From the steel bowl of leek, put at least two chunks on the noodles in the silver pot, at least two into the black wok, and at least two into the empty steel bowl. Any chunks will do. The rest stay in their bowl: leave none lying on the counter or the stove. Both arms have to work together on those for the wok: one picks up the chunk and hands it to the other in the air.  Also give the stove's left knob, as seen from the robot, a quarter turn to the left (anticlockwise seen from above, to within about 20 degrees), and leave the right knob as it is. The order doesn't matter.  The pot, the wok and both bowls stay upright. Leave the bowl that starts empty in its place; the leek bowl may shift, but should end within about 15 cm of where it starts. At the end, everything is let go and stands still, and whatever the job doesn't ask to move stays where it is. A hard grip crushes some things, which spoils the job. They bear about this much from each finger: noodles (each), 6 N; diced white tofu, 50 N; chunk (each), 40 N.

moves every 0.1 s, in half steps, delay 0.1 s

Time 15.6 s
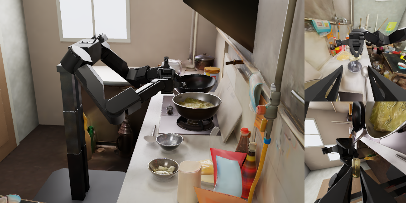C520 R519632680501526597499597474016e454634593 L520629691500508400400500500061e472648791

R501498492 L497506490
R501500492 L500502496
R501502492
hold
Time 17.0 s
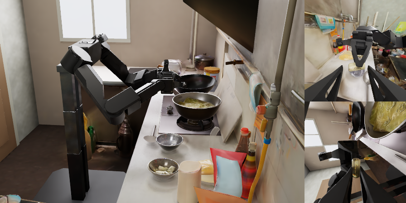C520 R519632679501526596499596474016e453634592 L521631677512510401401497487061e471653781

L495502490
L498504498
L496504500
L496504500498498502495
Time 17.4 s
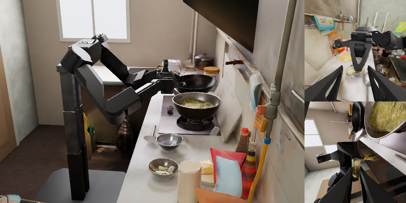C520 R519632679501526596499596474016e453634592 L521630676512510401401497488061e472654779

L496504500498498502495
L494504501498500502492
L494504503498500502492
L494504503498500502492
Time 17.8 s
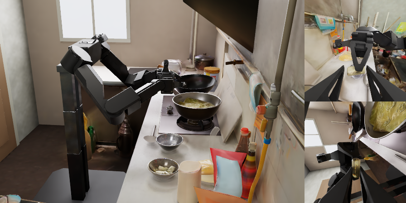C520 R519632679501526596499596474016e453634592 L521631676513510401401496487049e471654779

L496500502498500500492
L498498500500500500492
L500498502500500500492
L500496502500500498492
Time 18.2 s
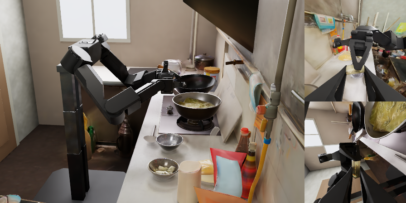C520 R519632679501526596499596474016e453634592 L521632676513510401401496487040e471655779

L500498502500500498492
L500498502500500500495
L500498502500500500495
L500496502500500498506
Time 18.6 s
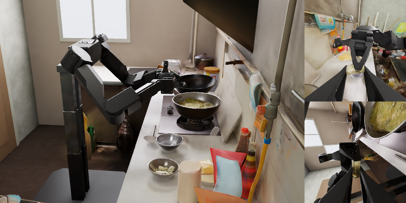C520 R519632679501526596499596474016e453634592 L521632676513510401401496487040e471655779

hold
hold
hold
R500500502500500500520
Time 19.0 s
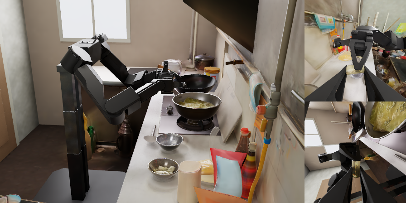C520 R519631679501526596499596474019e453634592 L520631676513510401401496487040e471655779

R500500502500500500520
R500500502500500500513
L506504499
L506504499
